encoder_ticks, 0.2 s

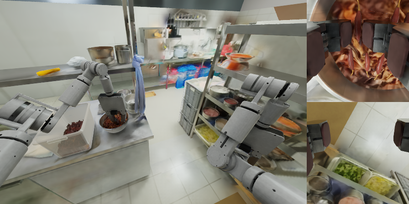R joints 153 -106 -63 -98 121 -142 -12, 360 -452 60, 1 -1 -100, 66 75 0, 101. L joints -5 79 141 41 -58 -114 -25, 638 273 63, 9 -1 -100, 1 100 -1, 27. Torso joints 265. Base. Camera 54 -1 683, 82 1 -58, 0 -100 -1
3794,836,1333,932,3425,438,1917,101,1994,2952,3648,2520,1386,746,1765,27,265,0,0,2048

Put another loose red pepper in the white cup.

3794,836,1333,932,3425,438,1917,101,1996,2942,3649,2525,1385,744,1771,26,265,0,0,2048
